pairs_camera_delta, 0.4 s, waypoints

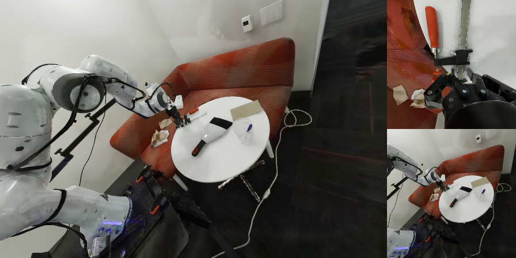R -84 -41 972, 47 61 64, 12 68 -73, 46. Camera 574, -48 -60 -64

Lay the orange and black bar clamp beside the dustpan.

position x=-2 y=-3 z=-2 rotation rx=+0.3 ry=+0.0 rz=-0.3 grip=-46
